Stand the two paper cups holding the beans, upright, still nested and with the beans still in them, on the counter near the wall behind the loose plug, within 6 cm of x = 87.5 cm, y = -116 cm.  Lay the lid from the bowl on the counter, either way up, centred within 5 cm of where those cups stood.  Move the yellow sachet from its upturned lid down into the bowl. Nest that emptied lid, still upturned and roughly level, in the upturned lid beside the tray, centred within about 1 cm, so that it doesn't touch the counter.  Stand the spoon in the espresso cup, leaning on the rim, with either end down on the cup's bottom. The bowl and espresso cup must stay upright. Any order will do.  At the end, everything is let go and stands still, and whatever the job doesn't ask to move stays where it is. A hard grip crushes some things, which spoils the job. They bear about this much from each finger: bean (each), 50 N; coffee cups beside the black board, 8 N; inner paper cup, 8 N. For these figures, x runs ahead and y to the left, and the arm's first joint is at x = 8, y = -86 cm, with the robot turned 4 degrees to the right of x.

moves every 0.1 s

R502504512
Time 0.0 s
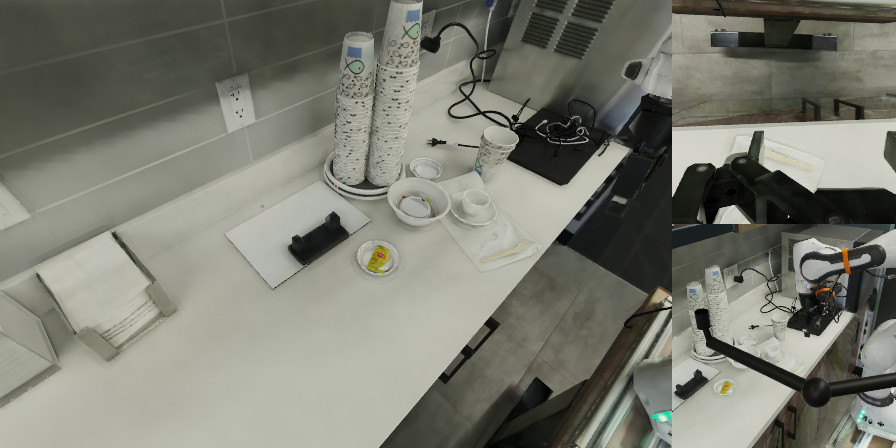C548 R617595345508598481425494435088e685507265

R505508523501500501500
R508513537502499502500
R511515546502499502500
R512517551502498502500
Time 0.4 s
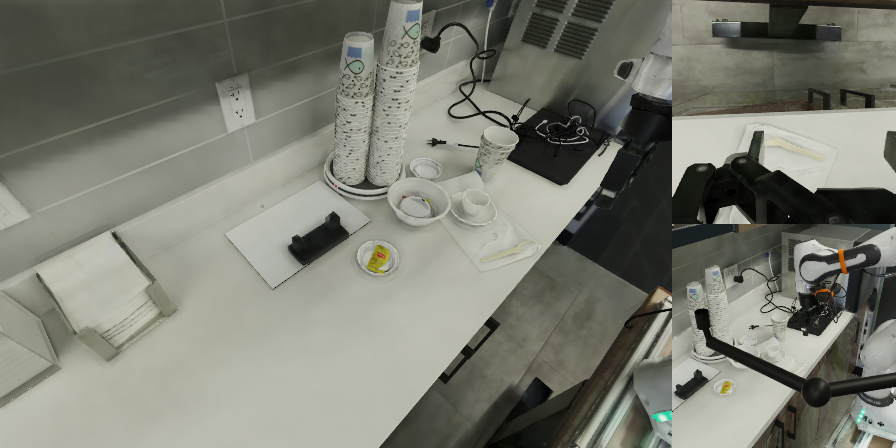C548 R619598353505598483424493435088e683506269

R509511539
R509511540501498501500
R509511543502498501500
R510512549503498502500
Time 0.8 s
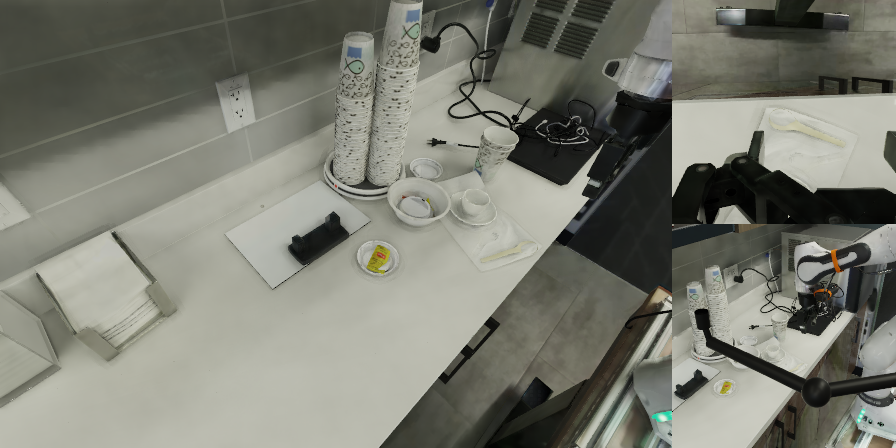C548 R621602364503599485425492434088e679503275

R510510541
R510511542
R510512544502498501500
R511514550503497501500
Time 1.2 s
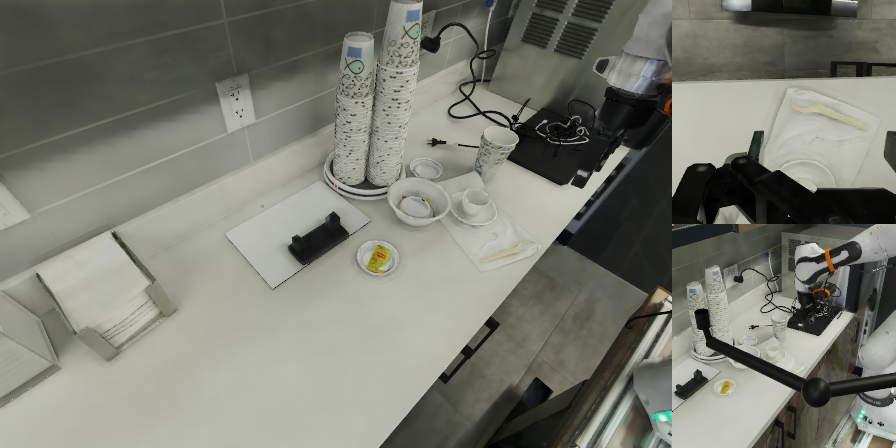C548 R623606374501599486425491434088e675501283

R511512542502498501500
R511512543502498500500
R511513545502498501500
R511514550503497501500
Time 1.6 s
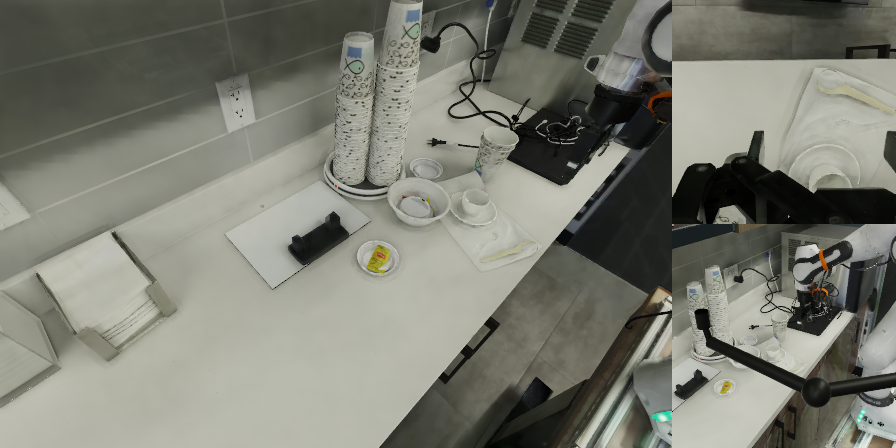C548 R626610386499599489426492433088e670499291

R510511541502498501500
R510512542
R509513544502498502500
R508514549502498503500
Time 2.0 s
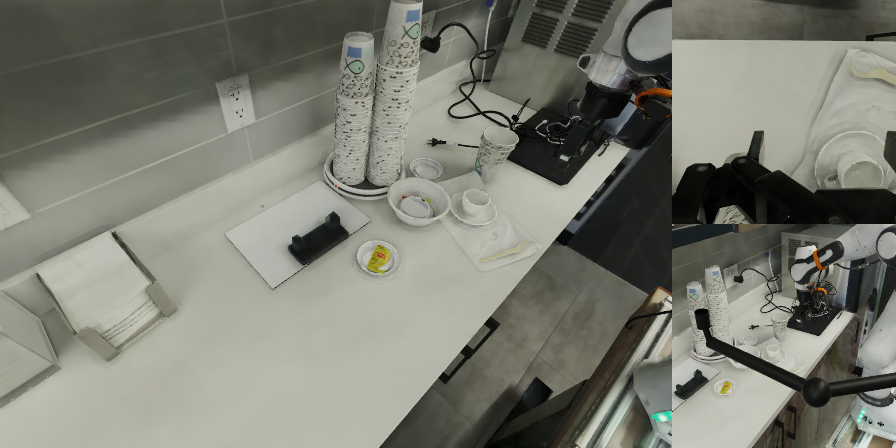C548 R629614397498600491427493432088e666499299

R506512540501498503500
R506514542504497506500
R506515545507496509500
R507515544508496511500
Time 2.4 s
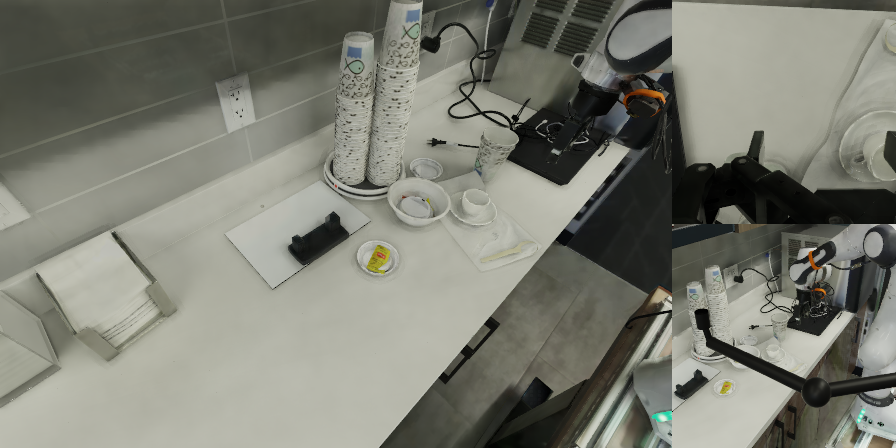C548 R630618408493600495429491430088e662500307

R508515541511496514500
R507515538514495516500
R506514532516494518500
R506513525517493519500
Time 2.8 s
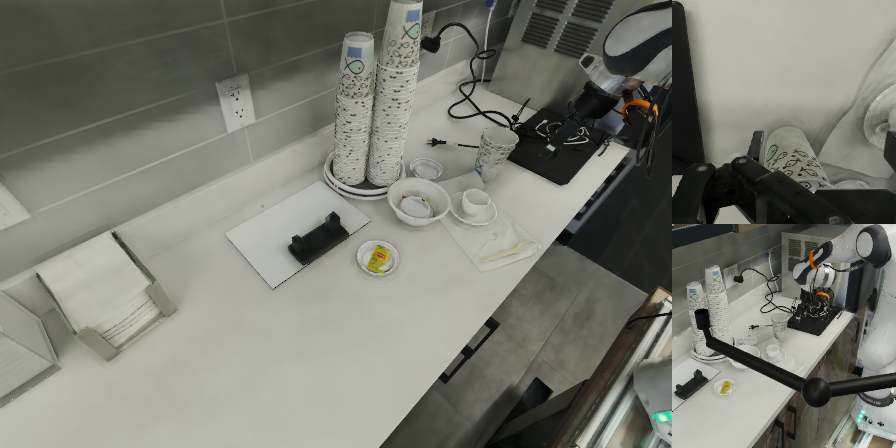C548 R631622420475597508434489426088e660501312

R506512519518493519500
R507510516519493519500
R507509514519493518500
R507508513519493517500
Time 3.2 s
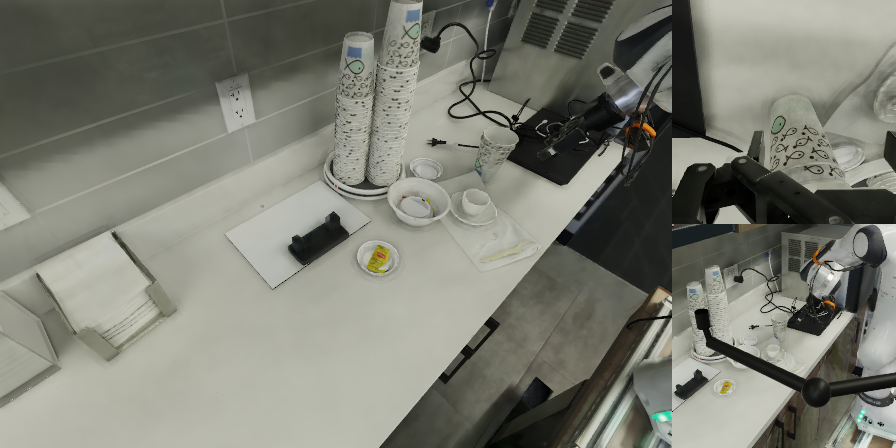C548 R632625424454586522441489420088e660502315

R507508514519493517500
R505508513519493518500
R504505510513495513500
R504504511513495512500
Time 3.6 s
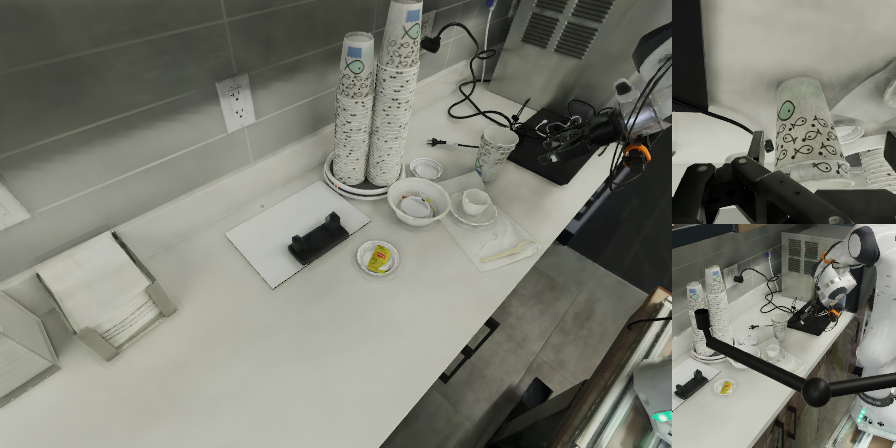C548 R633628426439573532447492416088e659503319

R502501512512495512500
R501501513513495512500
R503502514513495512500
R504503515514496513500
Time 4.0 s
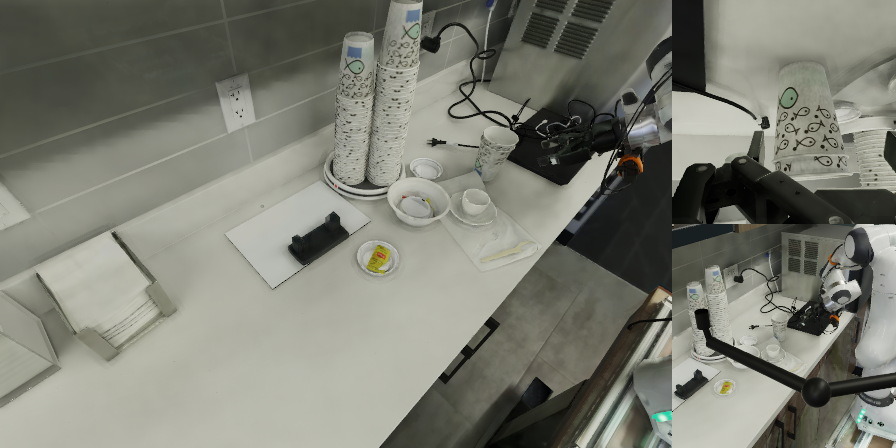C548 R633629428429561536451495413088e659505324

R504503515513496512500
R504503512510497508500
R503502510506498504500
R501499508504499502500
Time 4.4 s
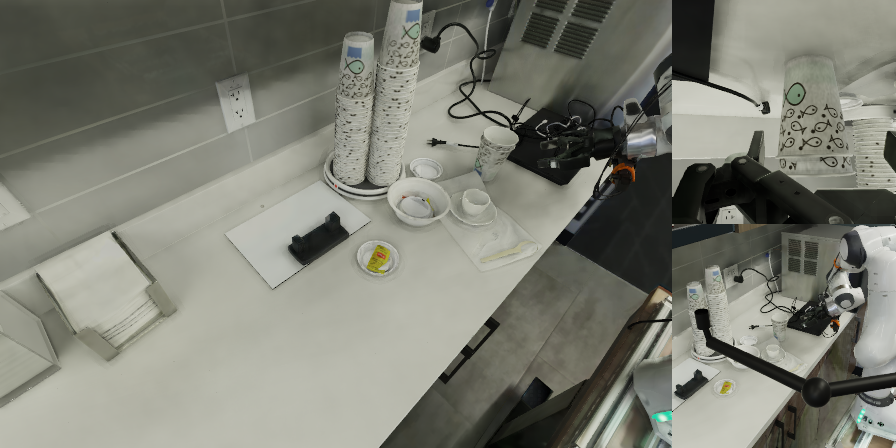C548 R634631430424552538454498411088e658507330

R500496507503500502500
R500495506503500502500
R501496505503500501500
R502498504
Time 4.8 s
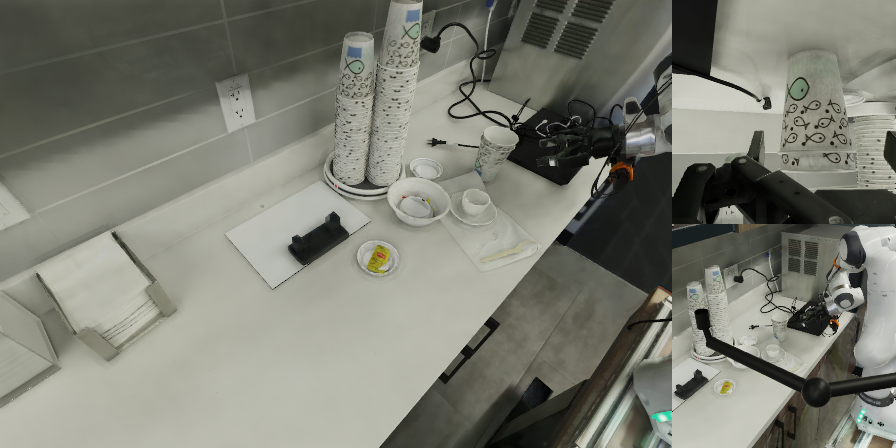C548 R633630431423551539454499411088e658508330

R502499503
R502500502
hold
hold
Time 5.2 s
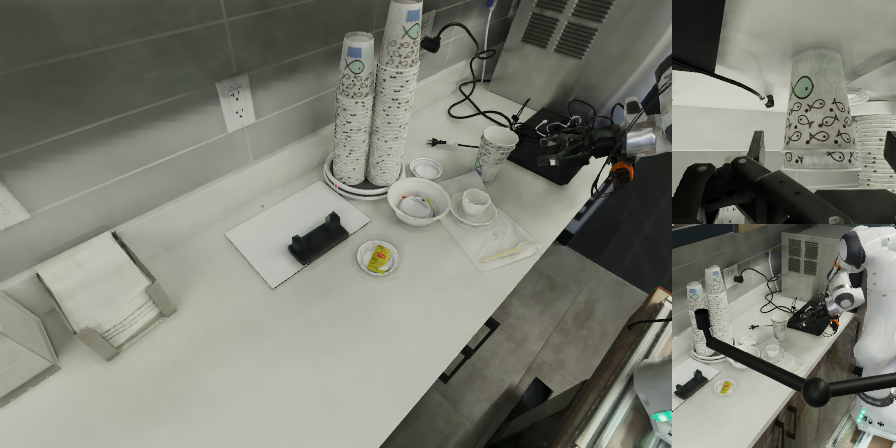C548 R634630432423550540454500411088e658508330

hold
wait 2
R492504501
R485509503
R473517505
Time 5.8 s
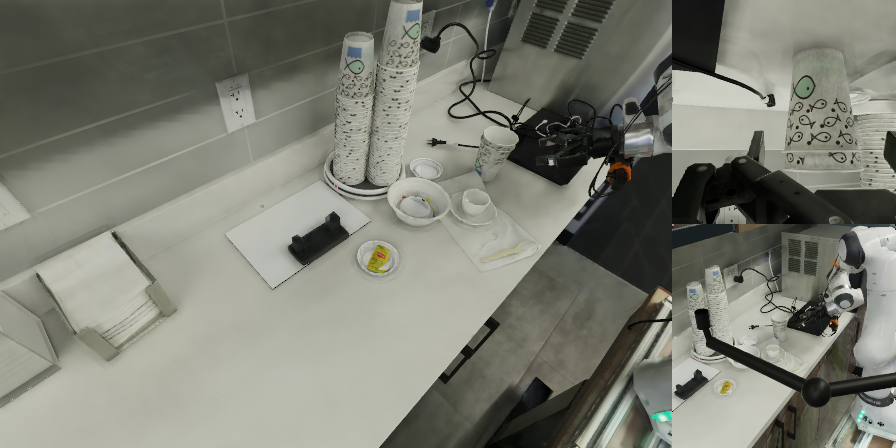C548 R632630432423549540453500411088e658508332

R462524507
R466523506
R466522509
R471518511
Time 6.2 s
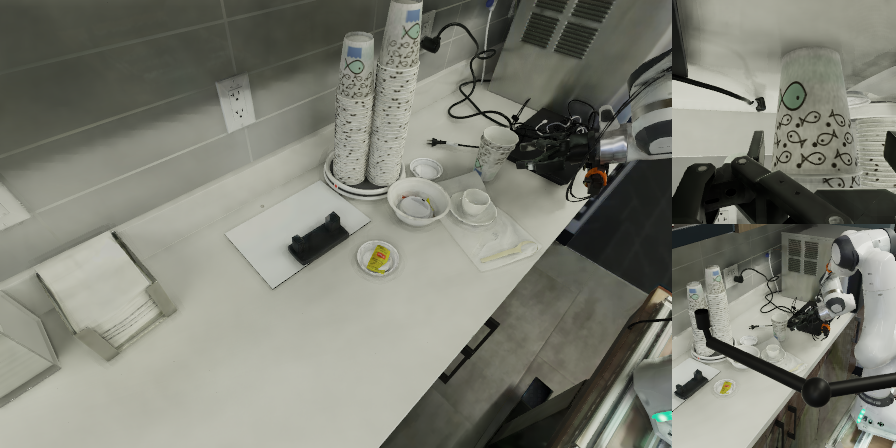C548 R622635434422548540454499411088e654511336

R474515513499500497500
R477513511499500497500
R482511509499501497500
R485509507499501497500
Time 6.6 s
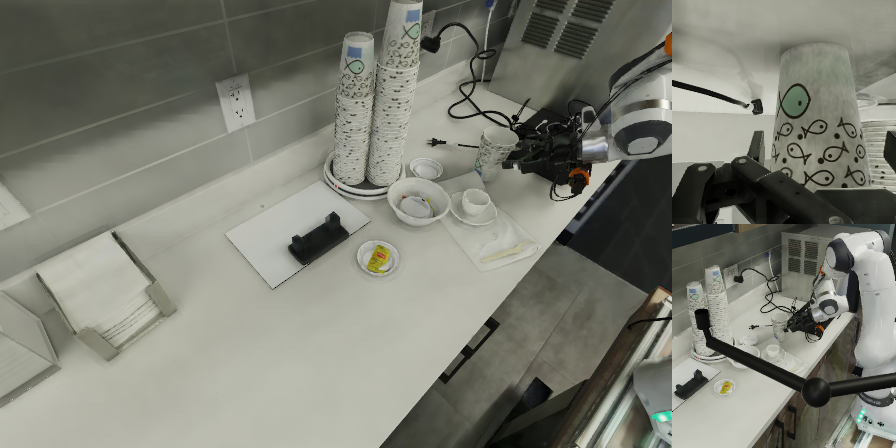C548 R615638437421548539455499411088e650514339

R487508506499501497500
R489507506499501497500
R489507505499501497500
R489507505499501496500
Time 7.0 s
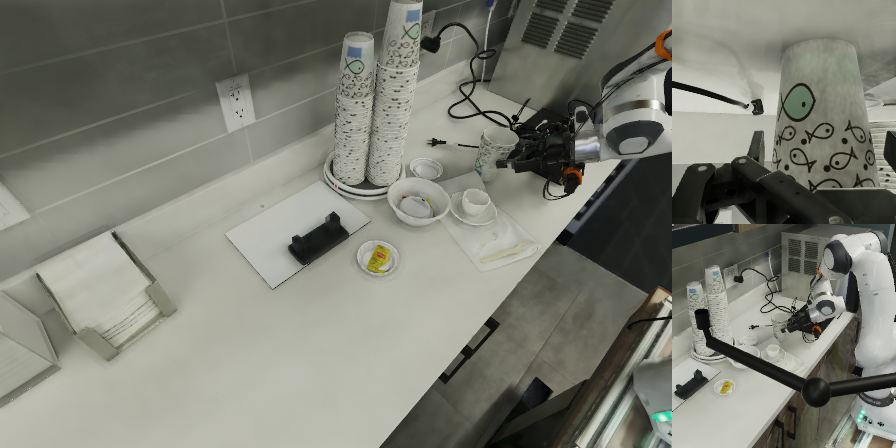C548 R613639439421547539455499411088e649515340

R489507504499501496500
R489506504499501497500
R492505502499501497500
R495505501499501497500
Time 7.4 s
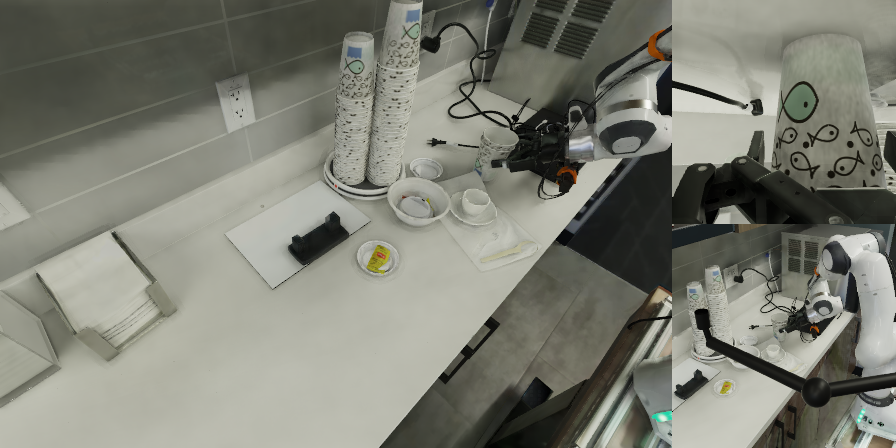C548 R610639440421548540455500411088e648515341

R497505500499501497500
R497504500499501497500
R497504500499500497500
R497504499499500497500
R497504499
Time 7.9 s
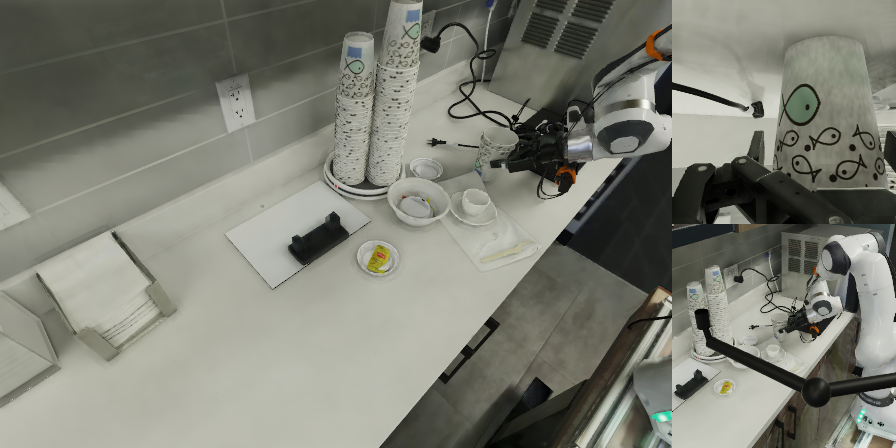C548 R610640440422549540455500411088e648516341

R498503499
hold
hold
hold
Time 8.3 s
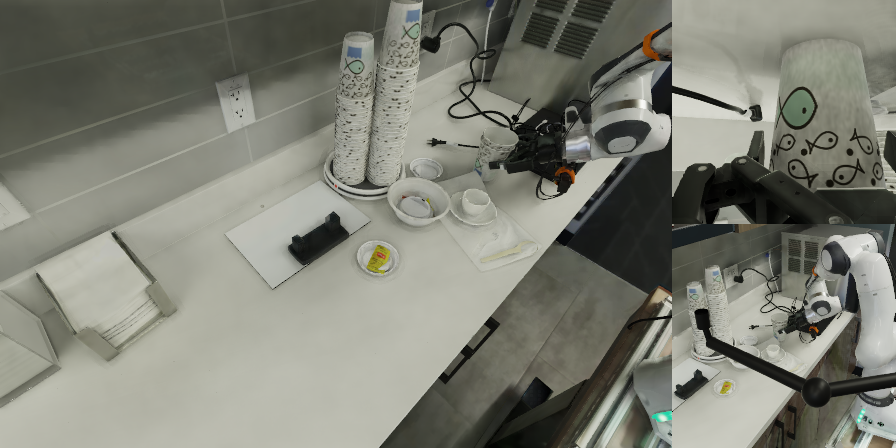C548 R610641440423550539455501411088e647516341

hold
R501499500499501500492
R501499500499501500492
R500499500499500500494
hold
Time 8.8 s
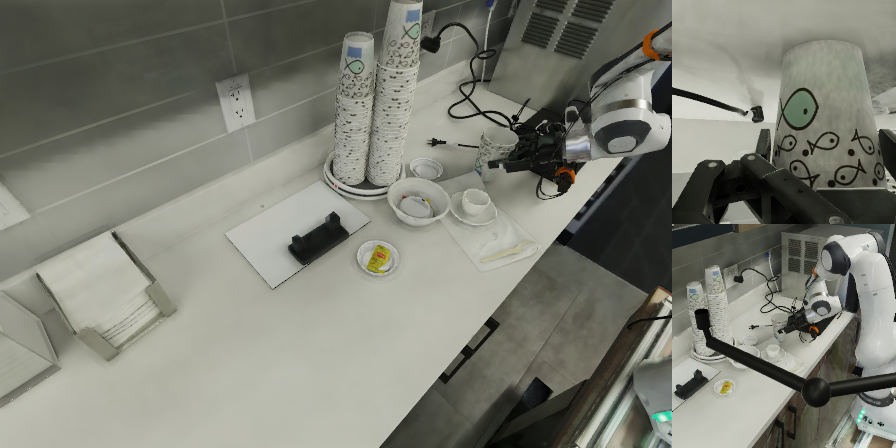C548 R610641440423550540454500411080e647516341

hold
hold
hold
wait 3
R500492499
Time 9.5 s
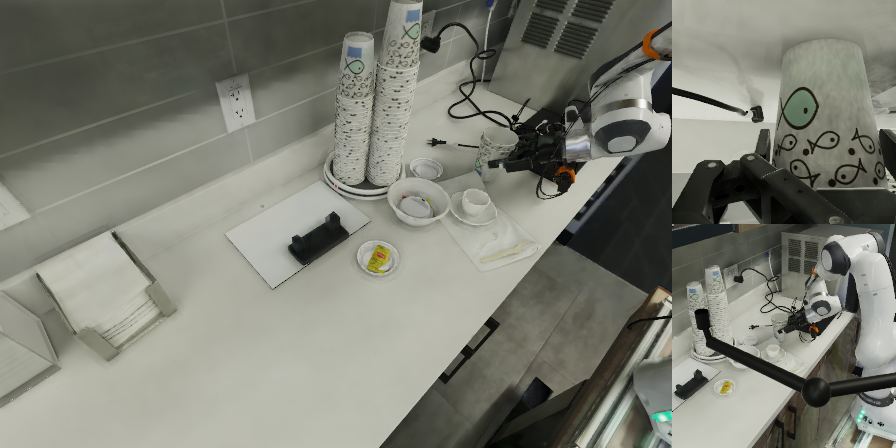C548 R610641440423550539454500411080e647515341

R500484499
R500474499
R501465499
R501456498
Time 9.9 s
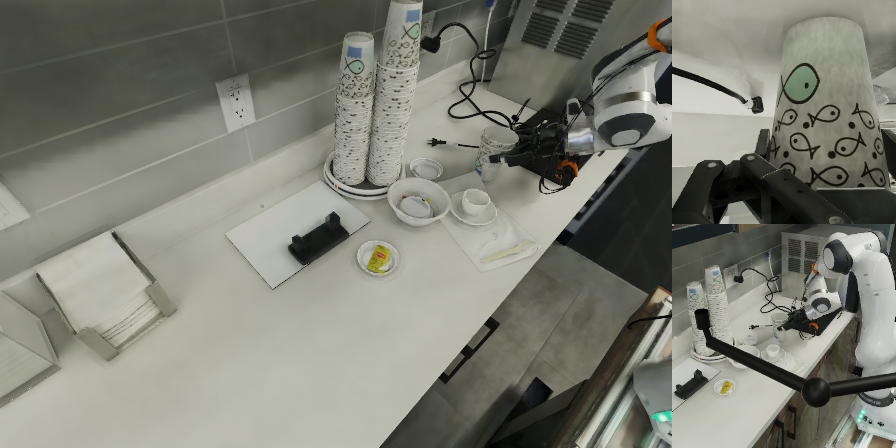C548 R609636441423551538455499411080e648514338

R501450496
R502461494
R502475492
R503488490
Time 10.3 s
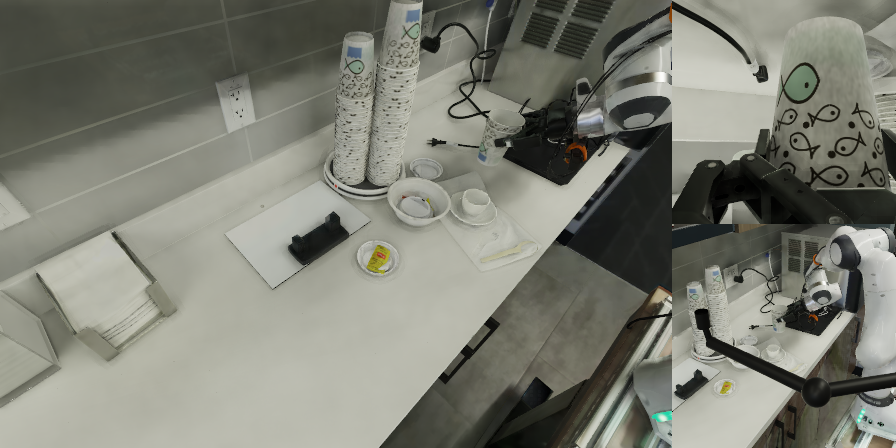C548 R609625443423551539455500411080e651510333

R503497489
R502499491
R502498492
R501496494
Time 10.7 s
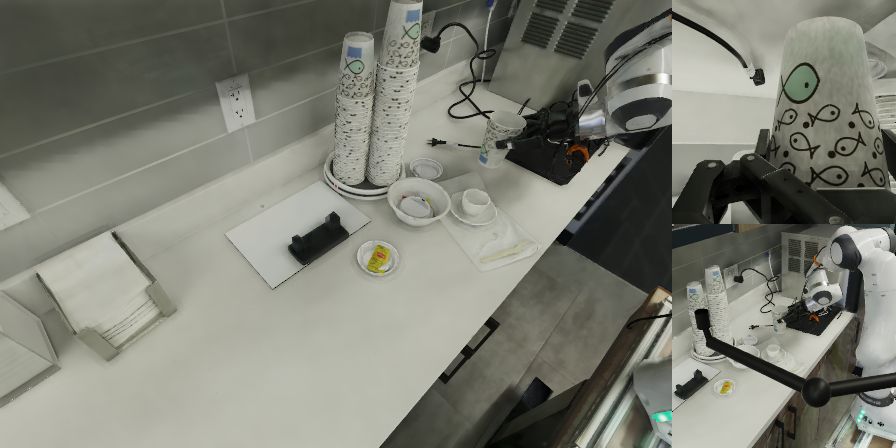C548 R610626441423551539455499411080e651509332

R501495496
R500495497
R500497499
hold
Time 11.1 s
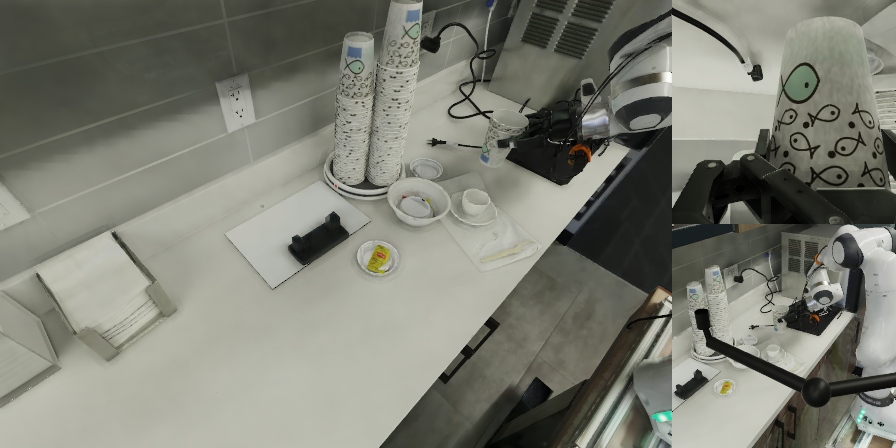C548 R610624440423550539454499411080e652508331

hold
hold
R500502501
R500502501
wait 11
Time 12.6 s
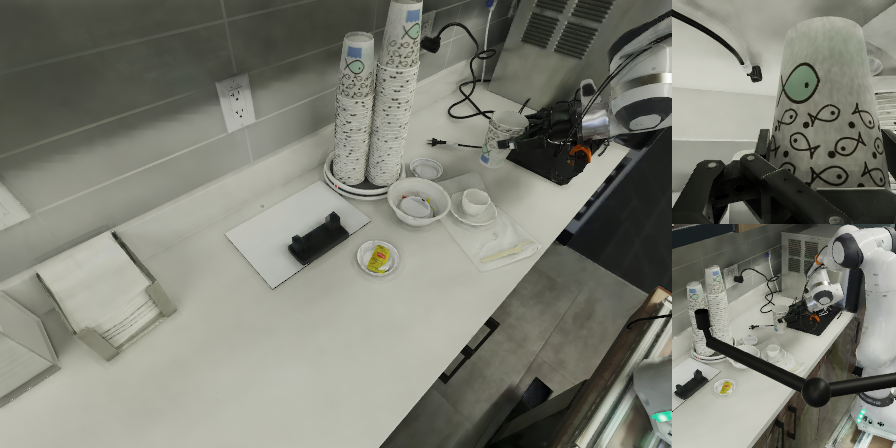C548 R610625440423551539455500411080e651508331

hold
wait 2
R494499513500501500500
R488498524500502500500
R481499535500504501500
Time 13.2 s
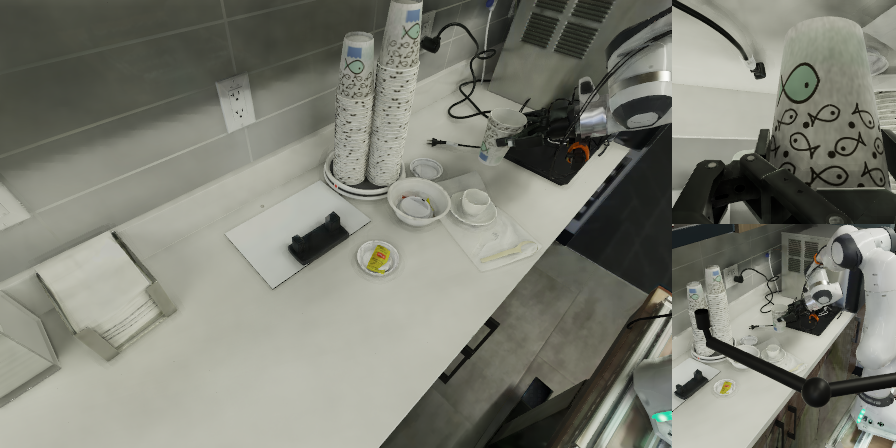C548 R609624443423550539455501411080e650509332

R475500543499505501500
R472502547498506501500
R478504537498505501500
R479504538498506501500
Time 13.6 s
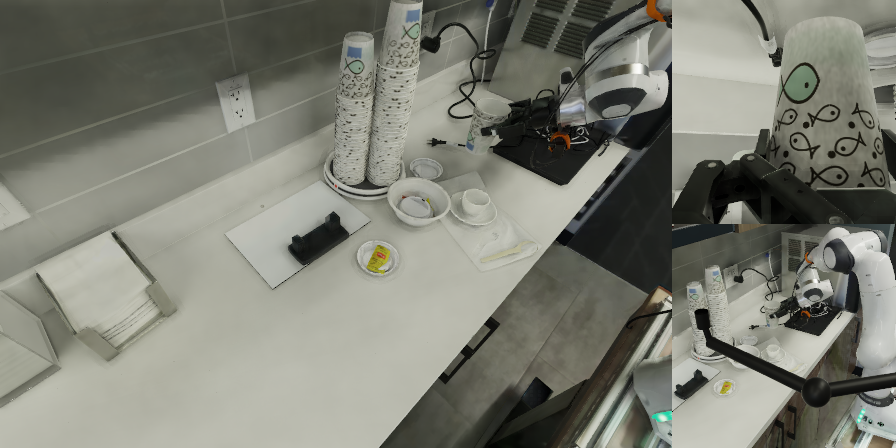C548 R602623453424551541453502412080e646513337

R480503541498507502500
R478501546498507502500
R481501539498506502500
R479502541498506502500
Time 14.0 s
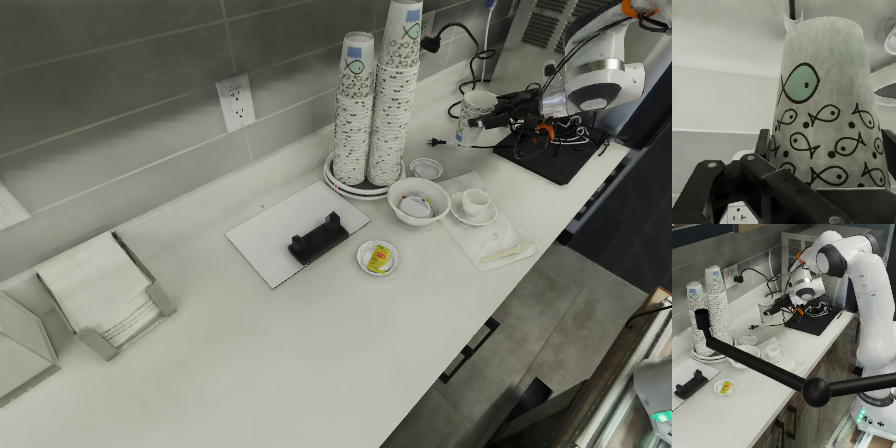C548 R597623463426551544450502413080e642518342

R478503543498507502500
R476502547499507502500
R479502539499506502500
R479503540498506502500
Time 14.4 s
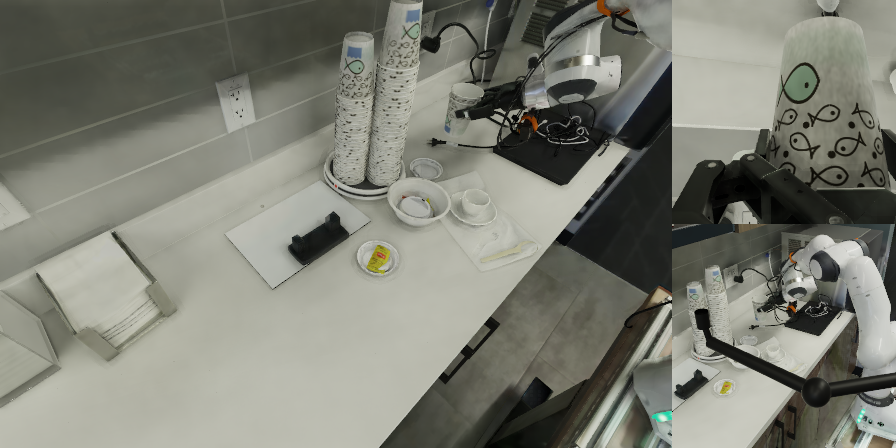C548 R591623474427551546447502415080e638524347

R478503543498507502500
R477502548498507502500
R480503540498506502500
R480513538498506502500
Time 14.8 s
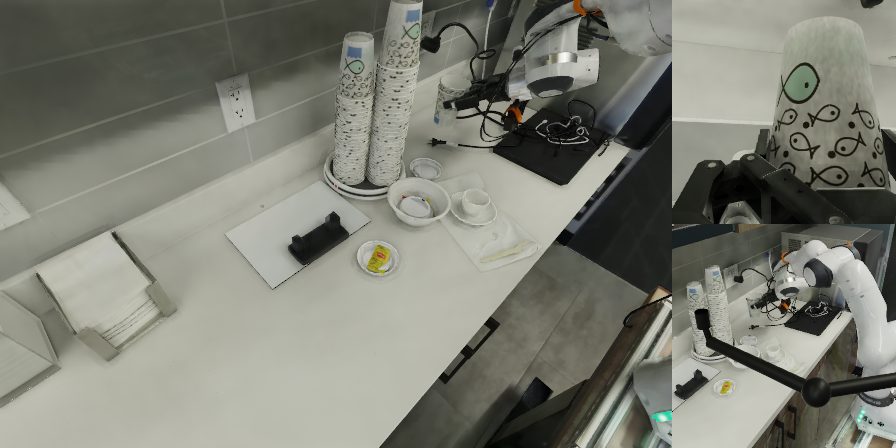C548 R585622485429550549444502417080e634531352

R482522536498505501500
R483526536498505501500
R486524531498505502500
R491525523498504502500
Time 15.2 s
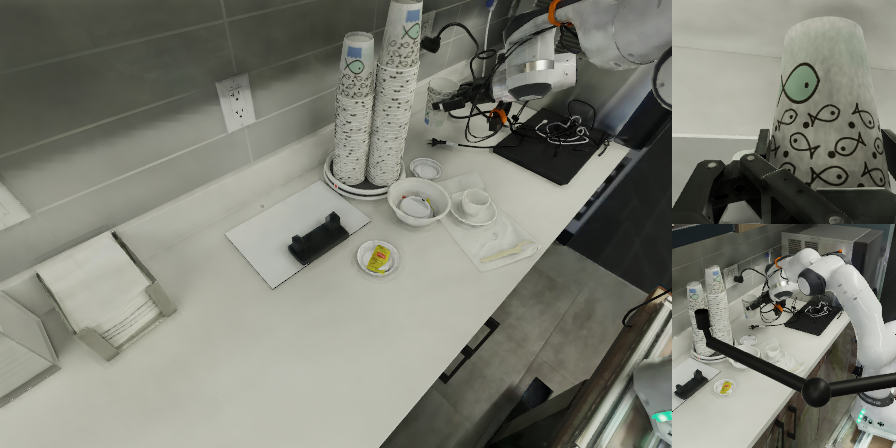C548 R580628492431551550442502418080e631540357

R496523516499504503500
R499520511499504503500
R501516509499503503500
R502512508500503503500
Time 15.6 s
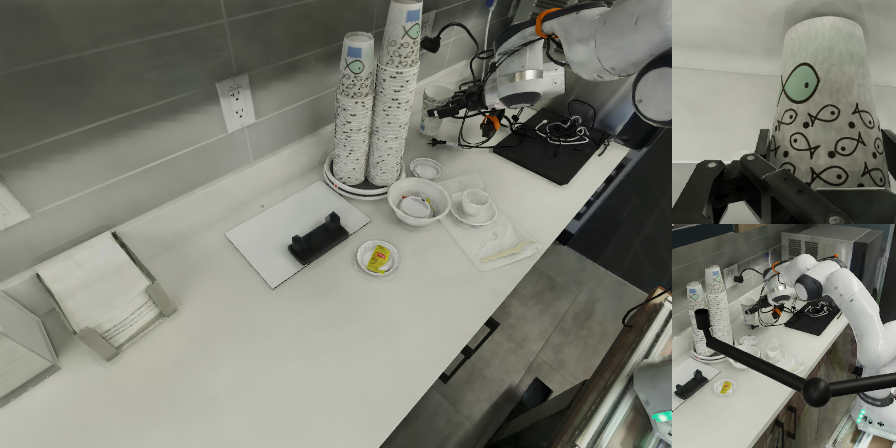C548 R579635494431553550442502419080e629545360

R502510507500503504500
R502509507500503504500
R502508506500502503500
R503507504500502503500
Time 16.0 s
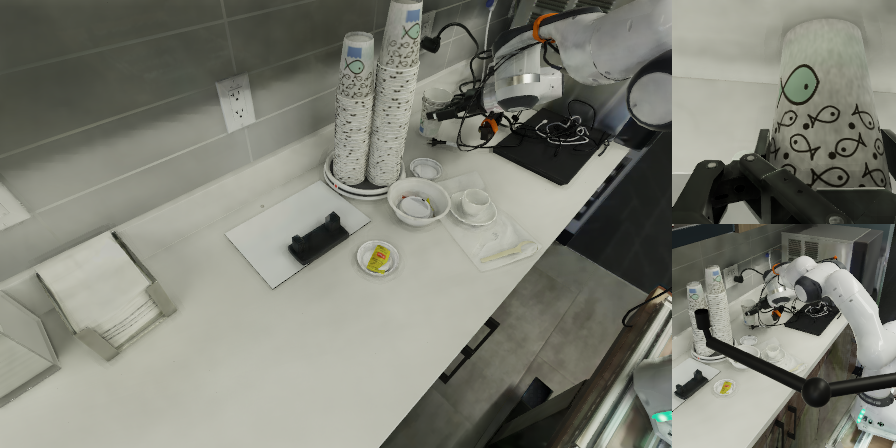C548 R579637494431552551441501419080e629546360

R503506502500502503500
R503504502501502503500
R503503502501502503500
R503503502500502503500
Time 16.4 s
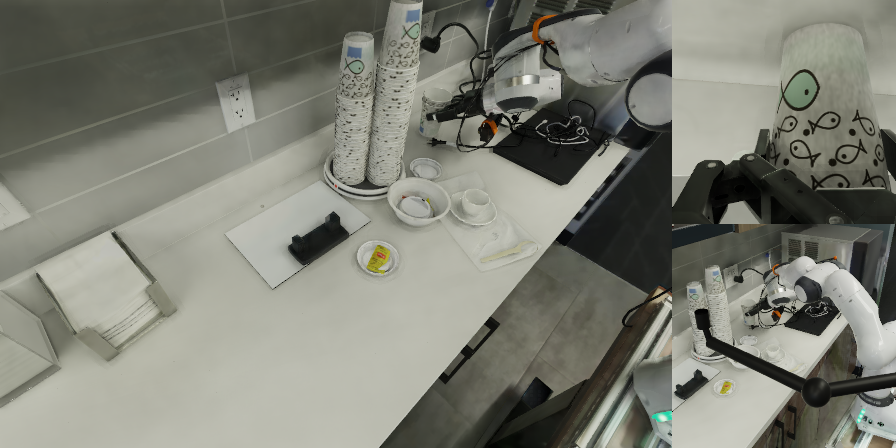C548 R579638494431552551441501419080e629547361

R503503502500502503500
R503502501500502503508
R503502501500502502508
R503502501500501501506
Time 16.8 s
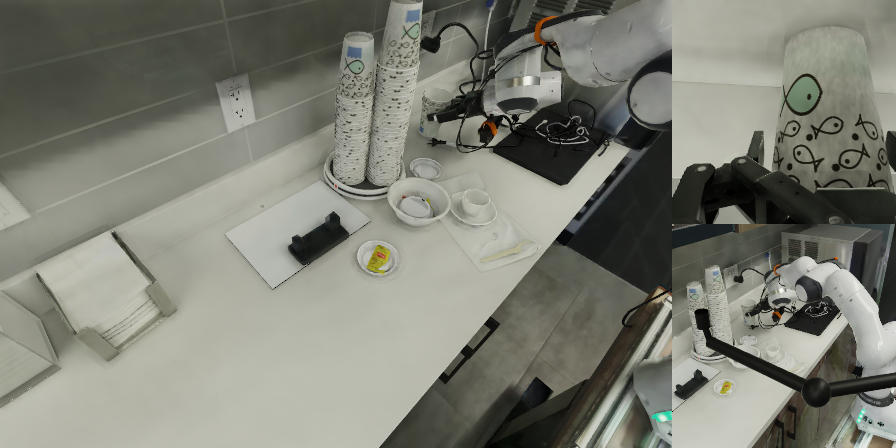C548 R580638494431551552440500420088e630547361

hold
hold
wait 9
R507499494
R514498489
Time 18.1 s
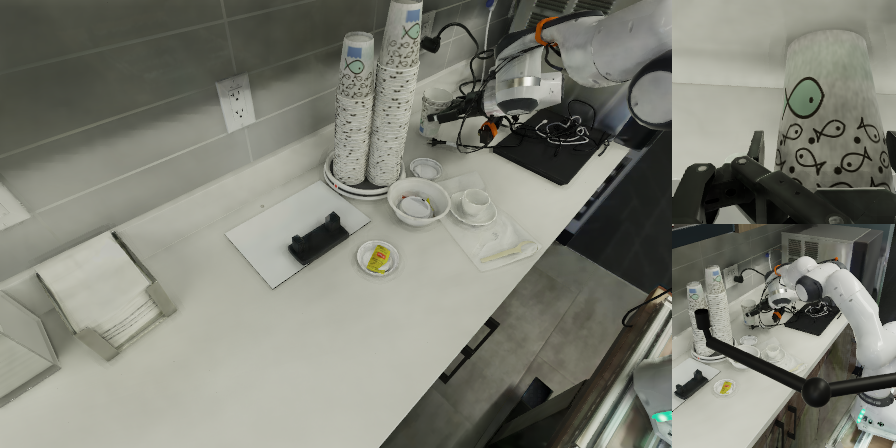C548 R580639494431551552440500420088e631547361

R522497483
R527494478
R531487474497500499500
R531480470495500497500
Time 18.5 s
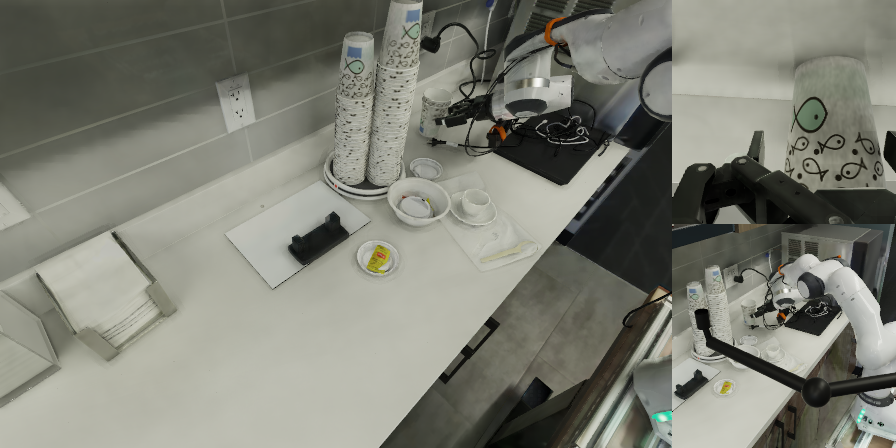C548 R587640491433552553438501421088e633543360

R534471464491499491500
R537466458487498486500
R531465451484501484500
R523467445483504484500
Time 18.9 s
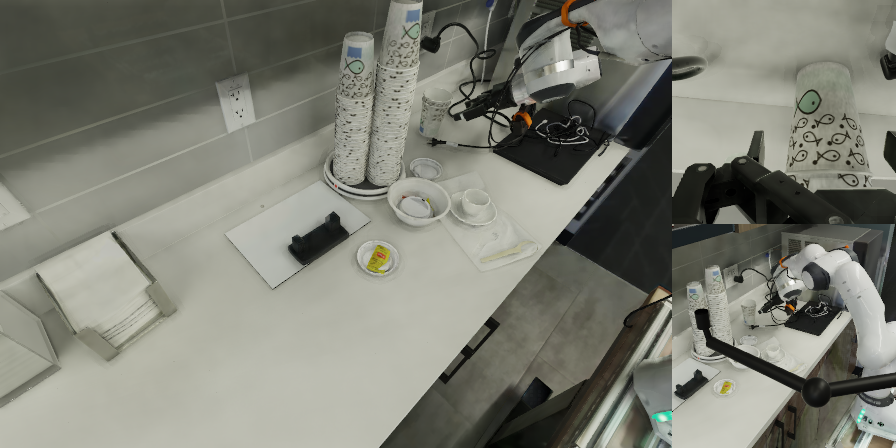C548 R597632484441566547440502420088e634532353

R514476447485505487500
R502486445486506490500
R495495443487508492500
R491499441488509492500
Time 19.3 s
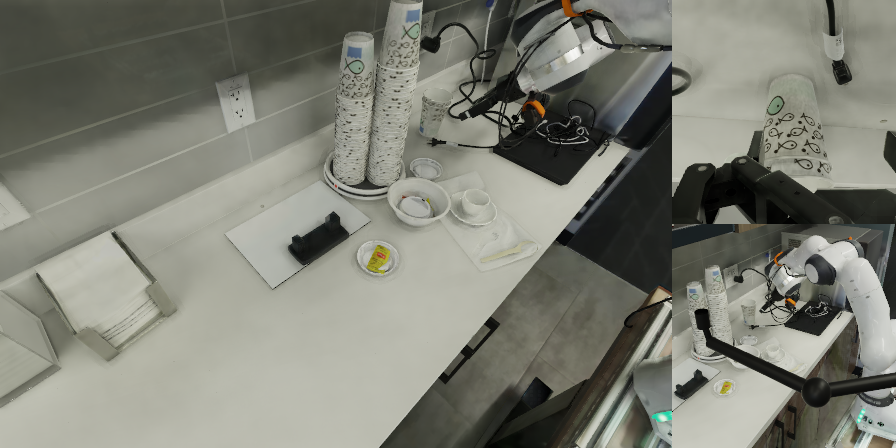C548 R597627472451576542436501423088e632523344

R494499452490508494500
R492497453491508495500
R492496453491509495500
R490496449491510495500
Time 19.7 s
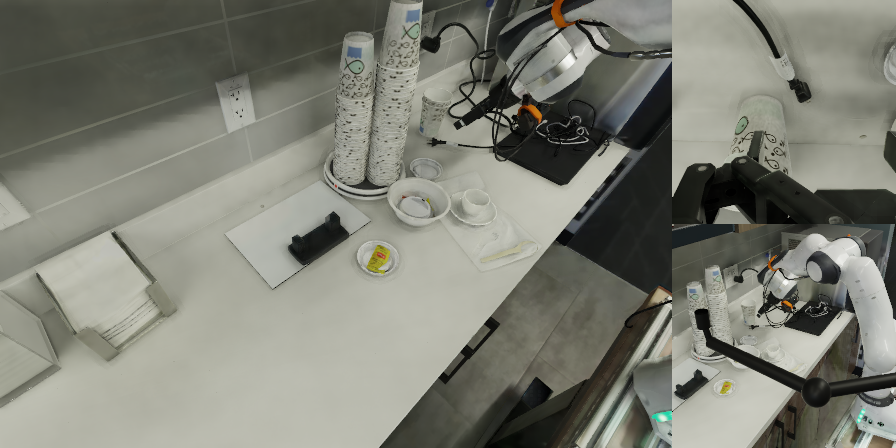C548 R592628461459582539430499428088e630518336

R492496457492508496500
R490496455492508496500
R491496454492509496500
R490496451491510495500
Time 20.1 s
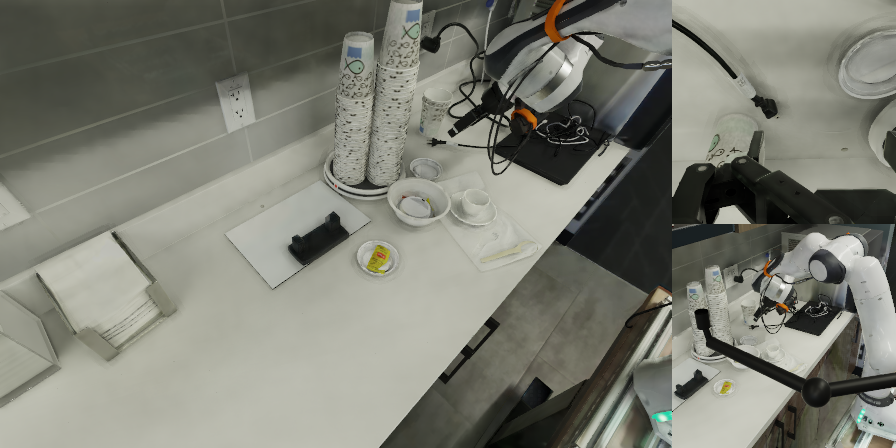C548 R586628450466587537425499433088e628515329

R492496459493508497500
R491496457493509497500
R491496455492509496500
R490496451492510495500
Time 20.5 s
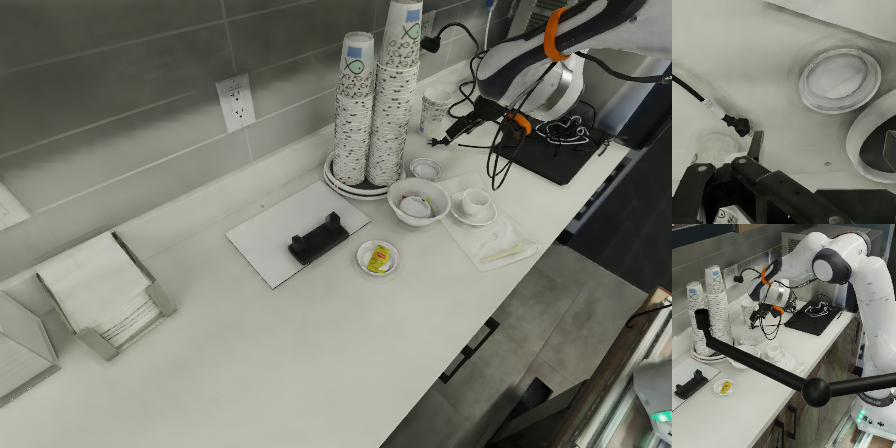C548 R581627439473590534421499439088e627512323

R492496459493509497500
R491497458493509497500
R492498457492510496500
R490498453491511495500
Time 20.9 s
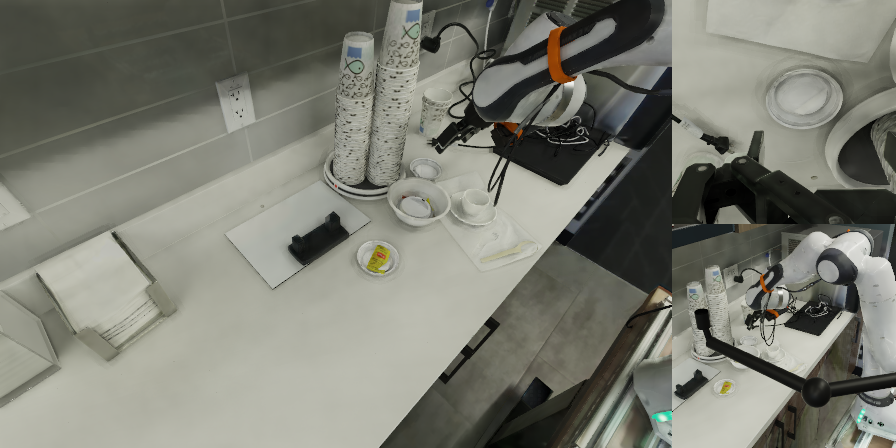C548 R575627429479593532417500445088e627510316

R492498459491509497500
R490499459490509496500
R489500459488510495500
R485500457487512494500
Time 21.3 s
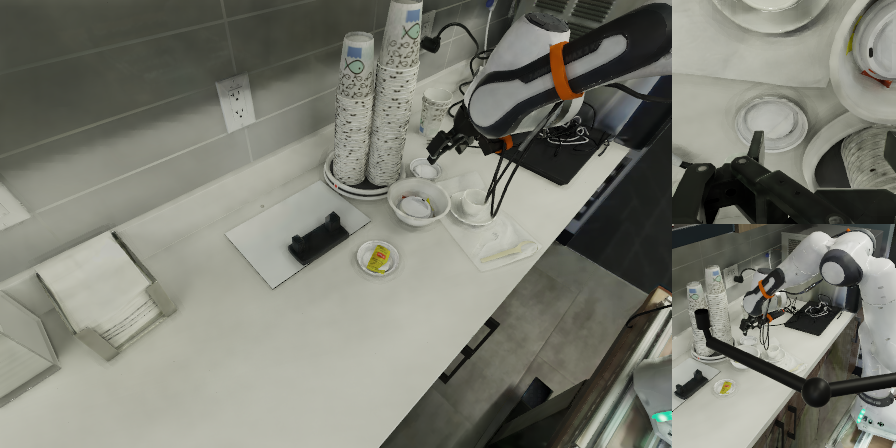C548 R569628417485596525413499451088e626509311

R489498468490510495500
R486498473489510495500
R487499477488510494500
R487500481488510493500
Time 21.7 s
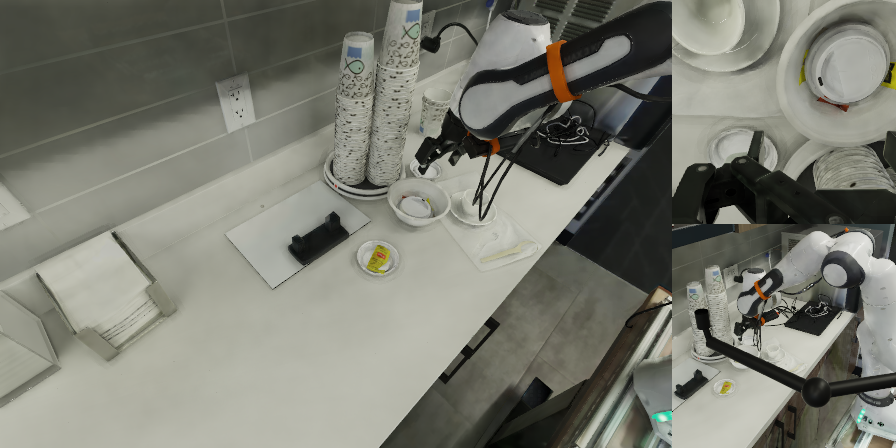C548 R562628407489598516410497457088e625509309

R486501484490510492500
R486503488491509492500
R488504491492508493500
R491504495493508494500
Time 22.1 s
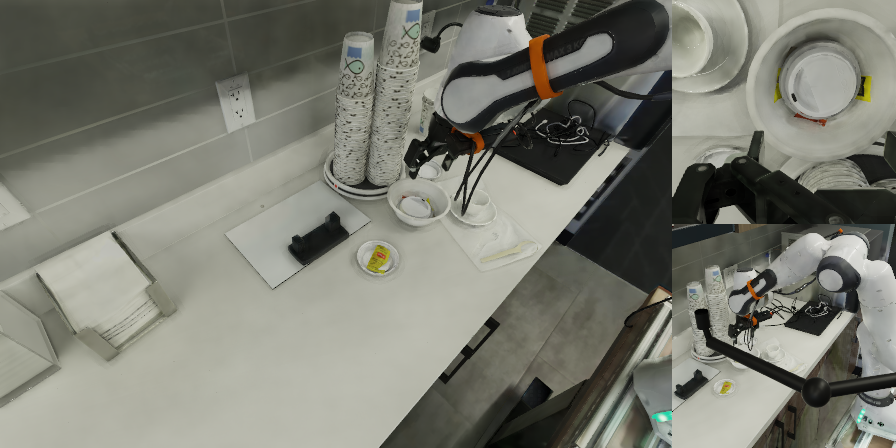C548 R557628403494600508408498462088e621511309

R494504497494507495500
R496503498494507496500
R496502498494507496500
R496502497494507496500
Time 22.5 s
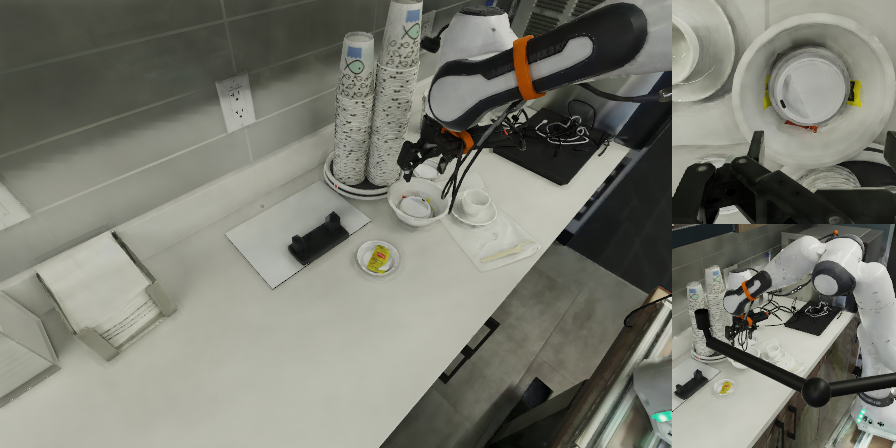C548 R554629401497600505407499464088e617513309

R496501497494507496500
R498501499495506497500
R501501500496505497500
R503501501497505497500
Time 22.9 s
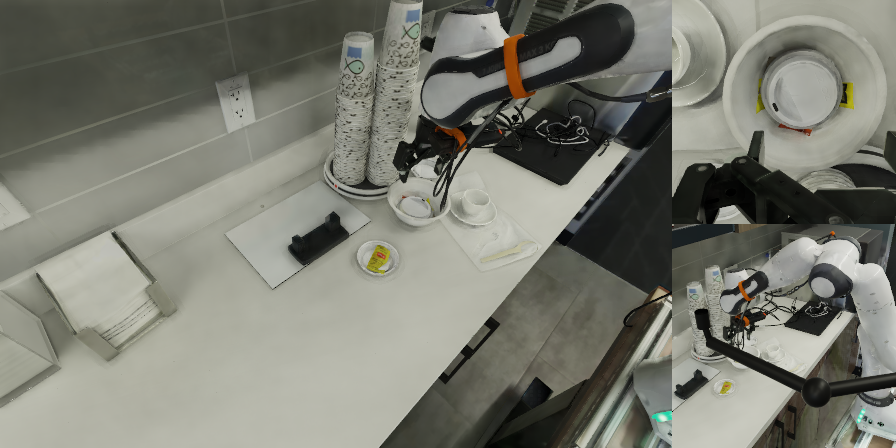C548 R553630401498600502406499466088e616514309

R504500501497505498500
R504500500497505498500
R504499500497504498500
R503499500498503498500
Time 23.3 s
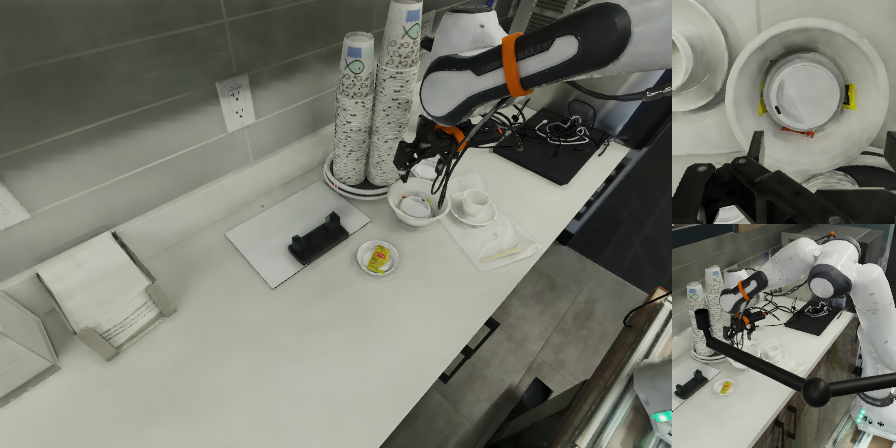C548 R553630401499600500405499468088e615515310

hold
hold
hold
hold
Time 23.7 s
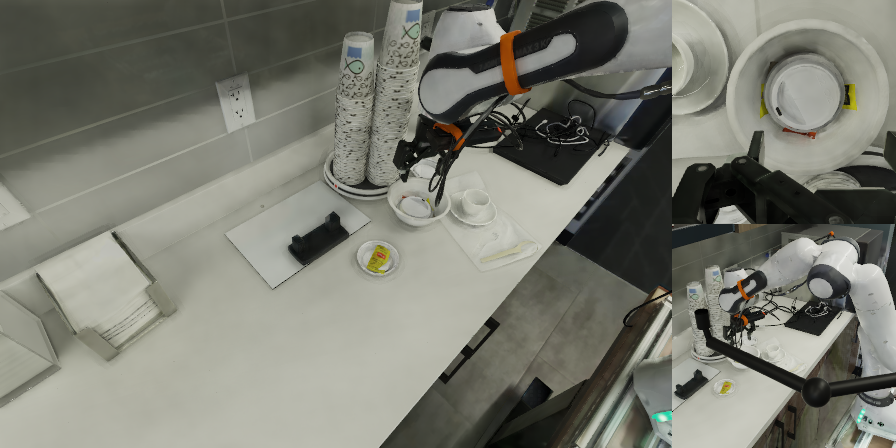C548 R553630401500600500405500470088e615515310

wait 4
R502510500
R502522500
R502536500
R501544500
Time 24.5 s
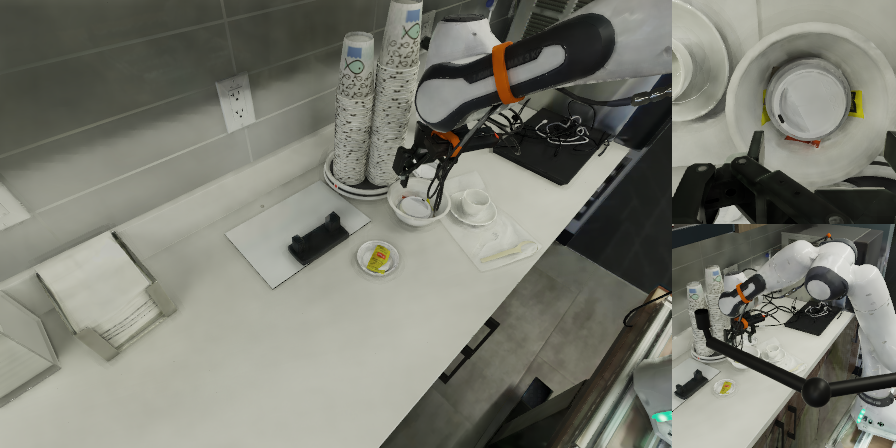C548 R554635400502600499405502470088e613517311

R500545501
R500537501
R499530502501499503500
R499523502501499504500
